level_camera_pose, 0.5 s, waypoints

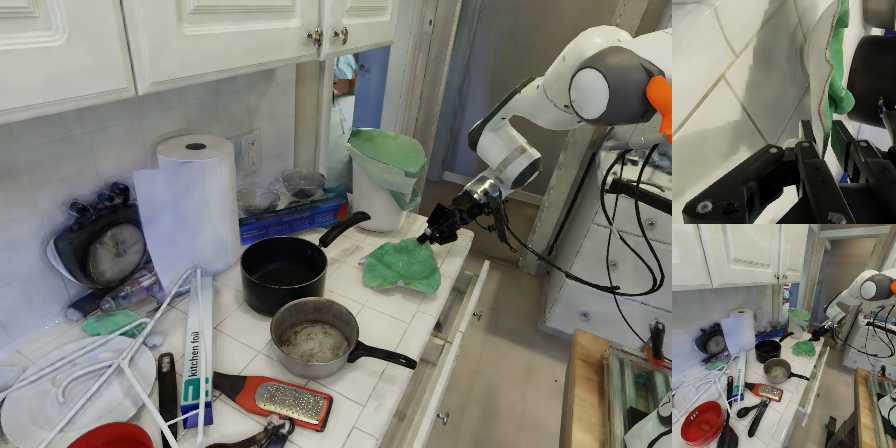R 261 538 834, -74 54 -39, -48 -84 -26, 20. Camera 602, 4 52 86, 100 -8 0
R565635458426554461452416474020

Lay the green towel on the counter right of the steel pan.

R579616463426555460452416474085
